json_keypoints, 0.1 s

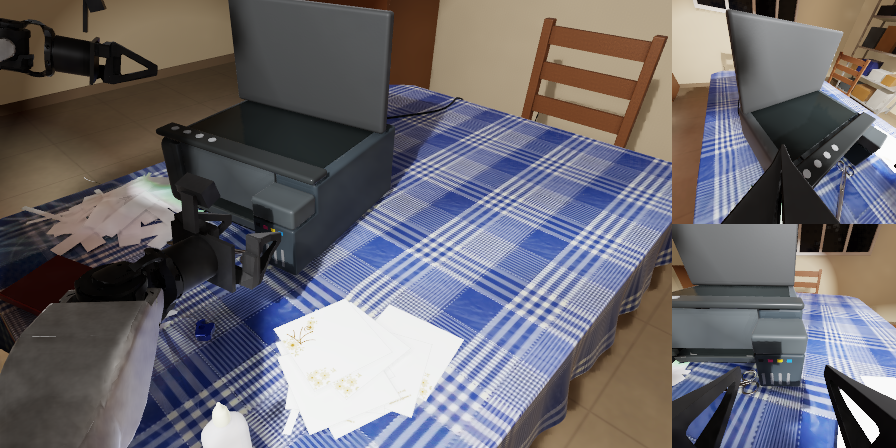R 511 -58 124, 96 23 -15, 24 -97 1, 89. L 573 300 256, 86 -43 -26, -41 -90 14, 0. Camera 225 -521 504, 57 59 -57, 72 -70 0
{"right": {"points": [395.5, -86.1, 141.5, 497.8, -5.2, 122.9, 523.7, -110.6, 124.3]}, "left": {"points": [469.7, 351.7, 287.0, 569.0, 290.7, 257.0, 577.3, 308.7, 254.3]}}

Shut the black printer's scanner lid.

{"right": {"points": [418.0, -76.2, 142.3, 520.0, 5.7, 125.2, 546.6, -101.0, 125.8]}, "left": {"points": [516.0, 373.0, 304.4, 613.8, 307.4, 278.9, 623.0, 325.1, 276.9]}}
